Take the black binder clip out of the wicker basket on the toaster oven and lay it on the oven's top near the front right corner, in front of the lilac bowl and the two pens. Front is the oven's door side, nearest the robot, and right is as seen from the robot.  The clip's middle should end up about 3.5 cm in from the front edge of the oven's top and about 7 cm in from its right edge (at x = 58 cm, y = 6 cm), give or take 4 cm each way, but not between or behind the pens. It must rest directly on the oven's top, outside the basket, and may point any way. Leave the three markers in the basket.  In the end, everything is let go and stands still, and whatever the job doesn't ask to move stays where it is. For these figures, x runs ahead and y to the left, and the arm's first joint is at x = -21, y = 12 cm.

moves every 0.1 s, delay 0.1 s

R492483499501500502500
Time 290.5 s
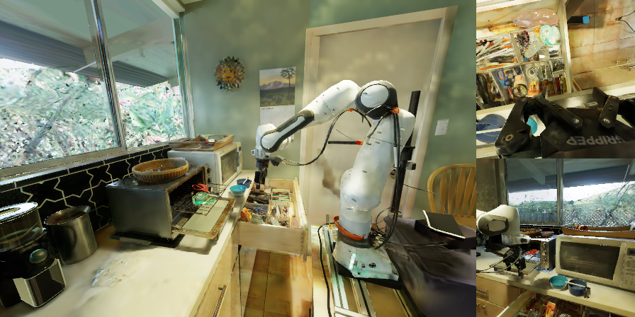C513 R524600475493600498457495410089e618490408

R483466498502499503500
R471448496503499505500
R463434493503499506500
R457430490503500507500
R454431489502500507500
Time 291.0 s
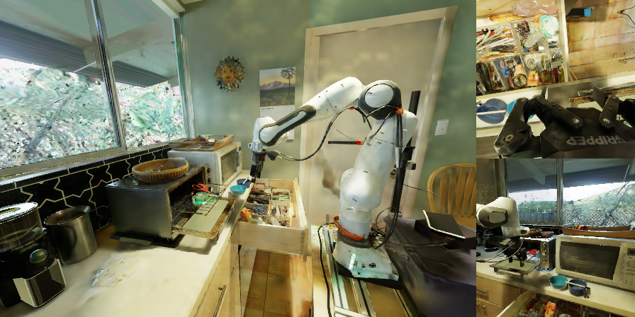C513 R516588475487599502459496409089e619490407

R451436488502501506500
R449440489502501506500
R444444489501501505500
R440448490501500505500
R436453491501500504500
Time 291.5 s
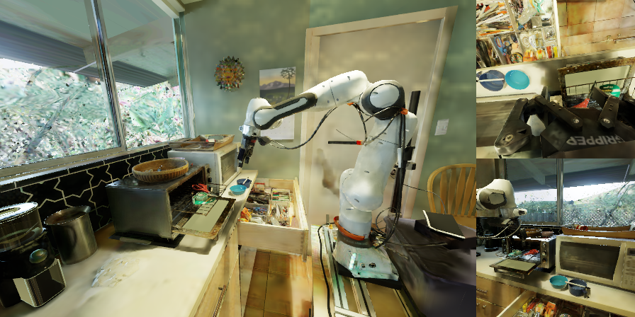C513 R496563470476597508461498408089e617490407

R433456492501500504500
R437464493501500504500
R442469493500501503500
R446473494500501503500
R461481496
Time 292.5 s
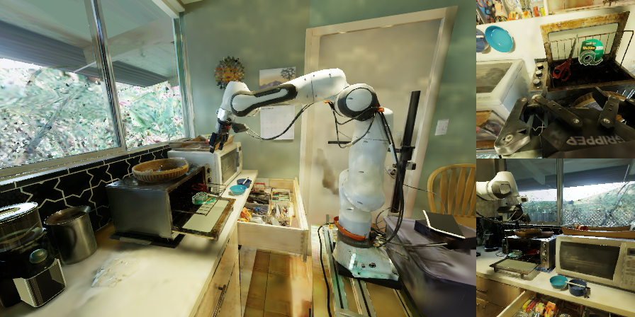C513 R463545465465593512463498407089e598491412

R458485496501501502500
R452483495501501503500
R461486497
R459488498502501502500
R456488499503501502500
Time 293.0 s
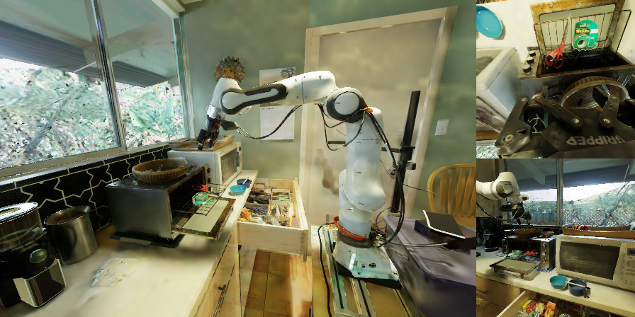C513 R450541463461591513464497407089e589494414

R450487498503501503500
R459489498503501502500
R456491499503501503500
R455492499503501503500
R454491499503501503500
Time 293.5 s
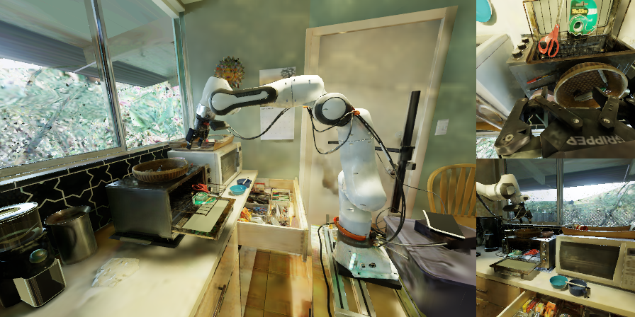C513 R437539461457589515464499407089e579497416

R457492499502501503500
R462493500502501503500
R467494501502501503500
R472494501502501502500
R476494501502502502500
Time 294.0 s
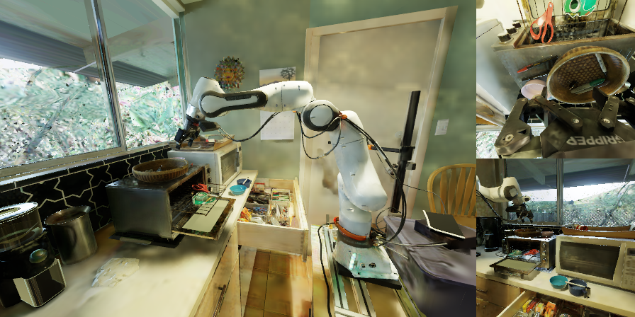C513 R425538459454587516465499406089e570502417

R479494501
R482495500
R484495500
R485495501501501501500
R486496501
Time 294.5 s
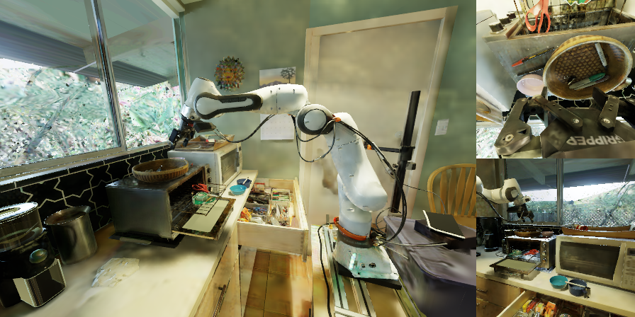C513 R419538459452586517465499406089e565506418

R490496501
R492496501
R495496500
R496495500
R497496500
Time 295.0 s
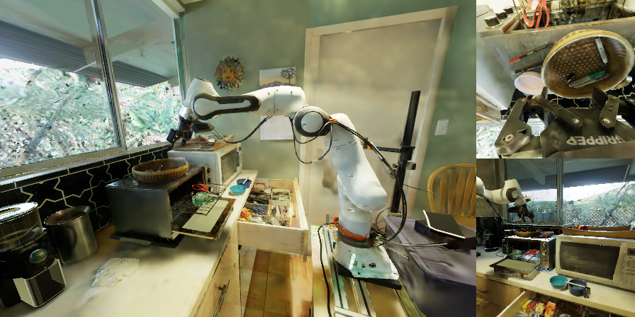C513 R417538459452586517465499406089e563507418

R498496501
R498497500
R499498500
hold
hold
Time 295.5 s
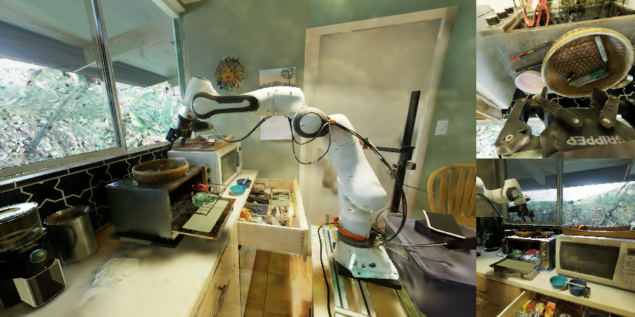C513 R416537459452586518464500407089e562508419

hold
hold
hold
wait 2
R488508502501503502485
R475515504502506504485
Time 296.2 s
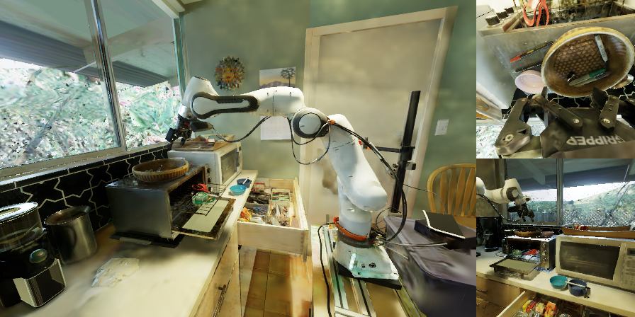C513 R416537459452586518464500407087e561509419

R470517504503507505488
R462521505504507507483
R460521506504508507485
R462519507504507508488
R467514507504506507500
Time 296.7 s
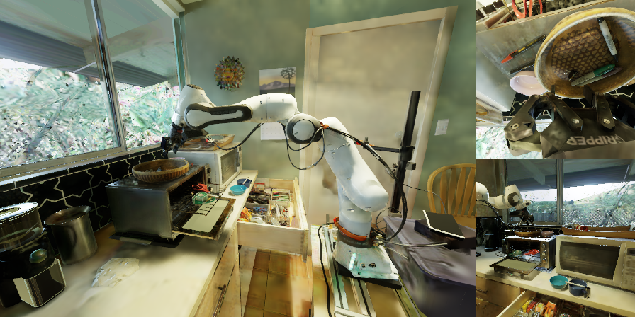C513 R407545459451584525456500410059e555514418

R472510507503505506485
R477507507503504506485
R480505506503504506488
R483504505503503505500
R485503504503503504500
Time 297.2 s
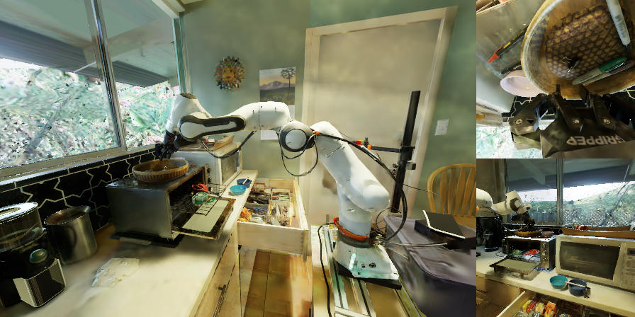C513 R400550460450581529450500413043e549520418

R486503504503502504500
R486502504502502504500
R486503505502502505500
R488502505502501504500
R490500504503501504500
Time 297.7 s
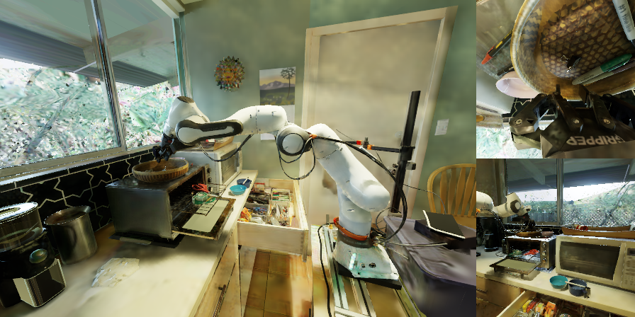C513 R397553461449580531447500415043e547523418

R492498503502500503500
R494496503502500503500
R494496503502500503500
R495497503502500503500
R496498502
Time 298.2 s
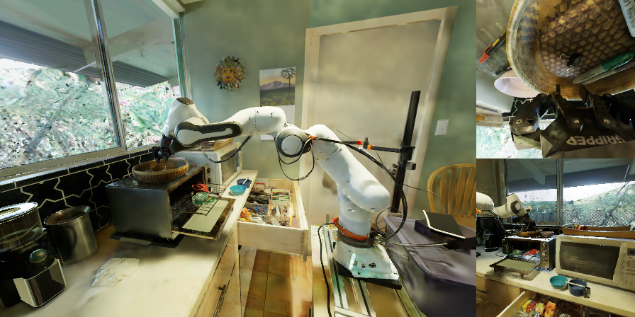C513 R396553461448579533447500415043e546524418

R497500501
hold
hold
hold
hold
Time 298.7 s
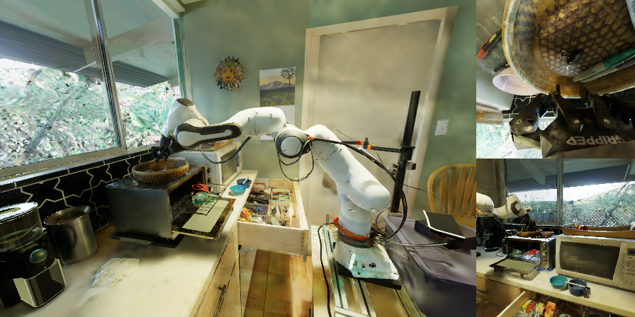C513 R395552462447577534447500415043e546524417

hold
R512502494498501498500
R523503489497502496500
R524511488497501496500
R523518489498501496500
R519521493499501497500
R515523496
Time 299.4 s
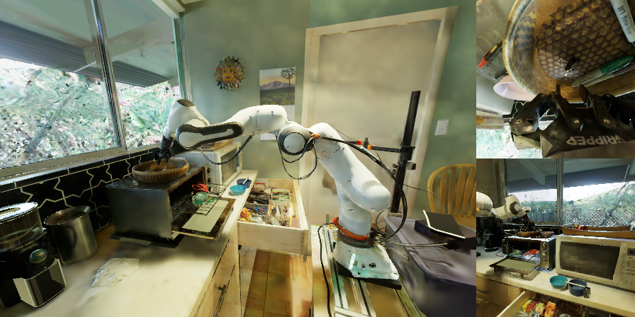C513 R397555459448579533446499416043e548522416

R513518497
R512513498
R512506498
R511501497
R511498497500499499460
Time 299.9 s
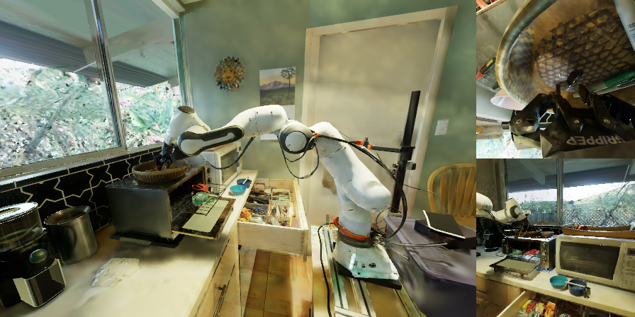C513 R398562459449580533445500416043e549520416

R510498497500499499460
R510498497500500499461
R510499497500500498471
R509499497500500498482
R509504498499500498491
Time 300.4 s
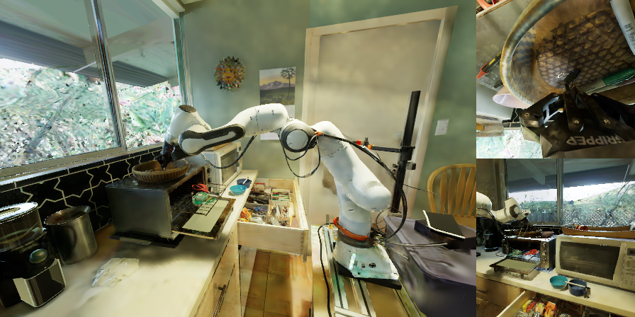C513 R399560459448579533445499416006e550519416

R506506499
R504506500
R501506500
R500506500
R499506500
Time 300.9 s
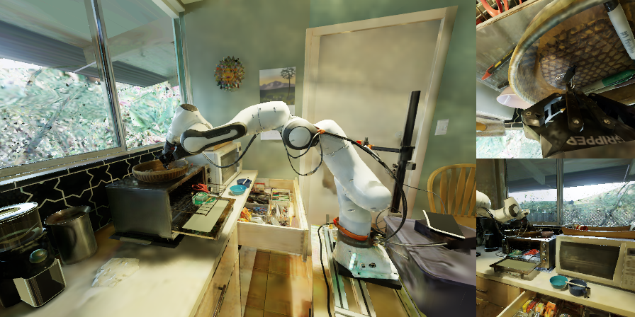C513 R401560459449580533445500416002e552516415

R499506500
R499506500
R503495499
R506485499
R515468502500495499499
R523450504500490499499
R535440510500483500499
R545437515499478501499
R537453512499482501499
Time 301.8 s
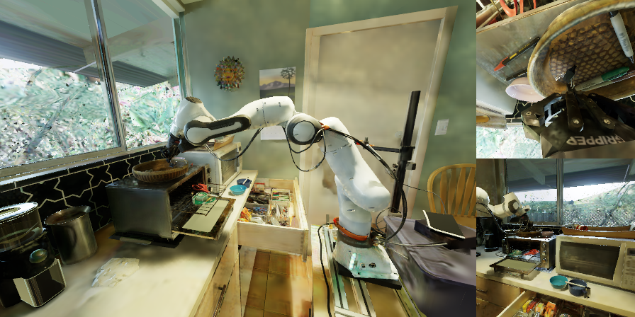C513 R408549462448581528454501411002e557512417

R525469505499488501499
R511483497500492501499
R501490492500494502499
R497491494500496502499
R496487498500496503499
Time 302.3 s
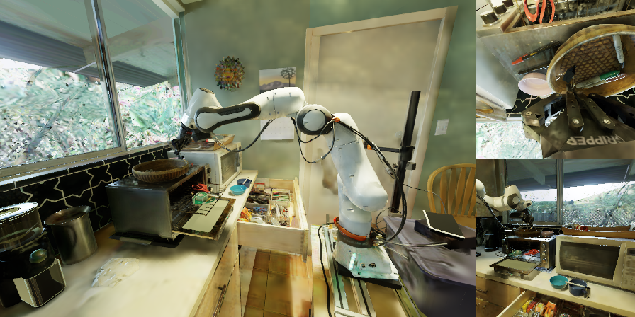C513 R415545463447582523462501408002e565505418

R496485501500497503499
R497487502500498503499
R497491503
R496496502
R496499501
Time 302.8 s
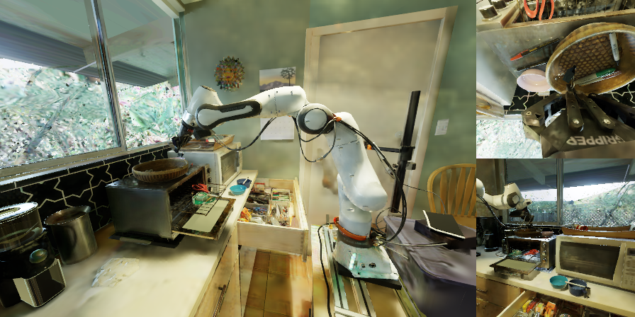C513 R415541463445581521464500407002e566505418

R496501500
R496501500
R496501501
R497501502
R497501502
R497501501
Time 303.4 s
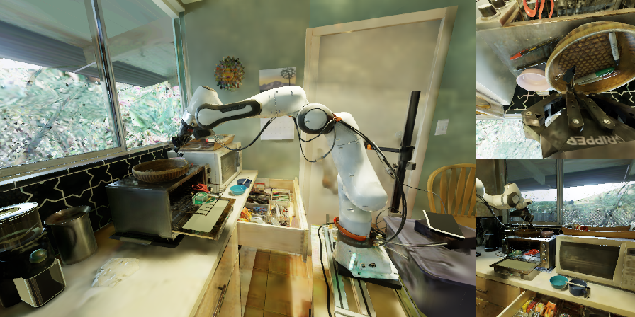C513 R415541463444580521465500406002e566505418

R497500501
hold
hold
hold
hold
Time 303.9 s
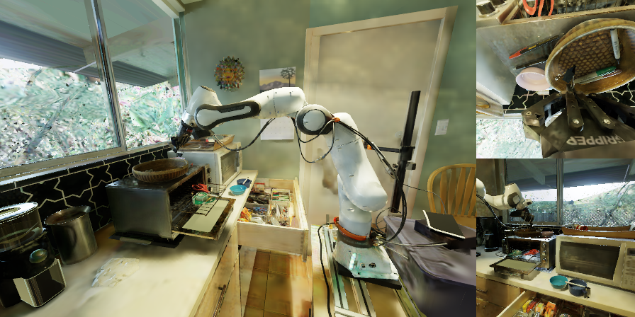C513 R414541463444580521465500407002e565506419

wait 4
R502501500
R510500512500498500499
R518499524500496500499
R521499529500495500499
R527501533500493500499
R531504532501492500499
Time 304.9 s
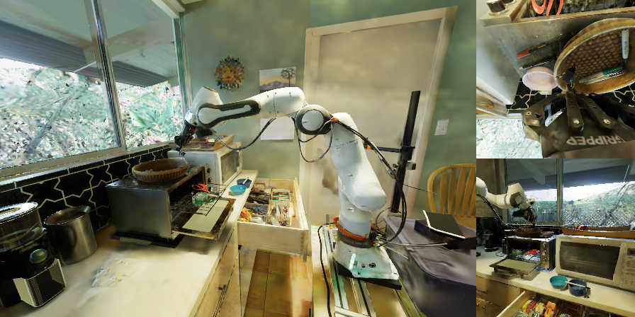C513 R416541471443580519467499406002e566505421

R531506527501492500499
R531513526501492500499
R531519524501492500499
R525518515501494500499
R523524511501496500499
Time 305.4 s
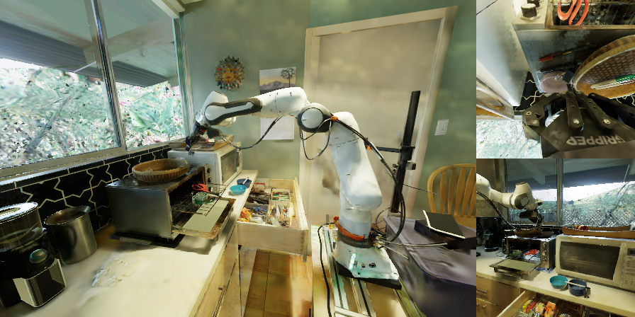C513 R424544484442580515474499403002e570504424

R520528507
R518531503
R516532502
R514528499
R513523497
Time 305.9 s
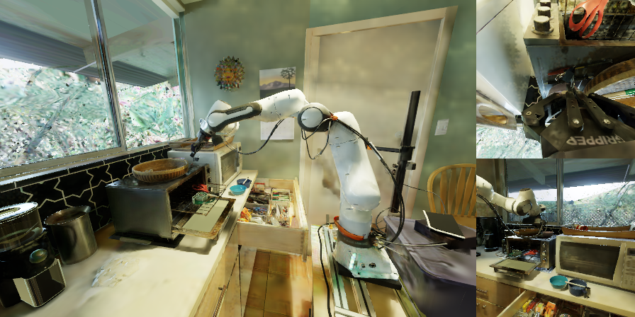C513 R428555489442581513476499403002e571504426

R511516496
R510512495
R509507495
R509504496
R509502496501499501540
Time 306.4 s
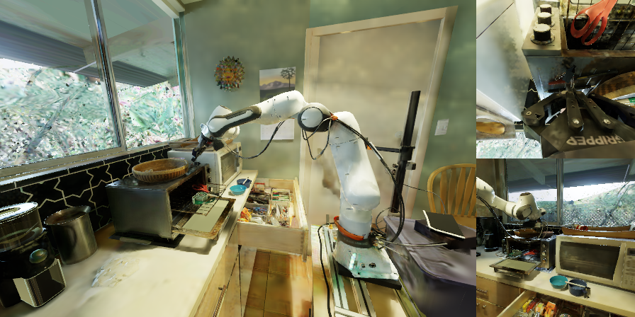C513 R428561489442581513476499403002e571503426

R509501496501499501540
R509501496501499501540
R509500496501499500535
R509501496501499500526
R508501496500499500516
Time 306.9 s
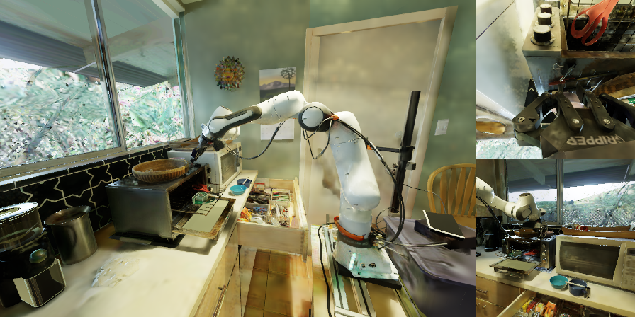C513 R429561489442580514477500403038e572503425

R505501498500500500506
R503501499
hold
hold
R498501501
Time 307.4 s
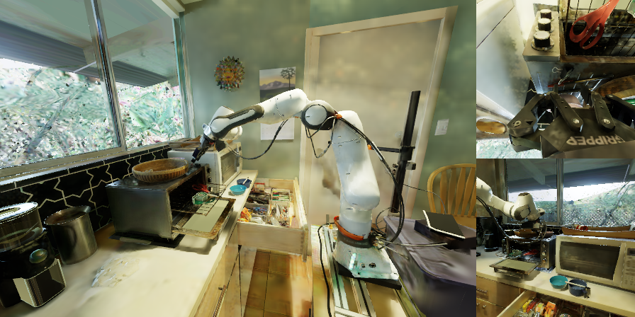C513 R431561488442580513477500403049e574502424

R497500501
R497500501
R497500501
R499490501
R500480501
R505464499
R511452498
R519447496
R524447496
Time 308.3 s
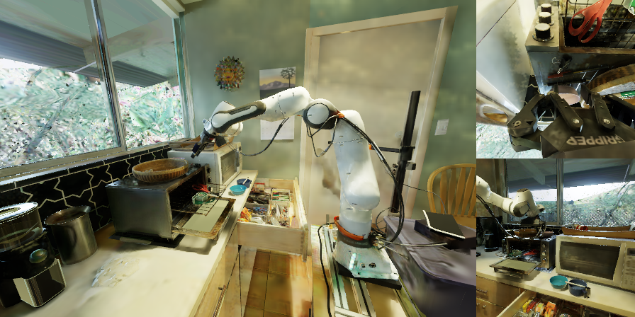C513 R432550487440578514478500402049e577500423

R520463498499501497500
R514481500499502497500
R508495502499502496500
R504503503499502496500
R503504503499502496500
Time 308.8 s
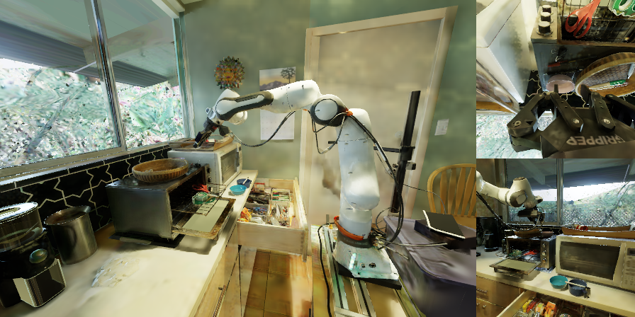C513 R436540486439578513479500402049e581497421

R503503504499502497500
R502501504499502497500
R500500503
R498499502
R496499500
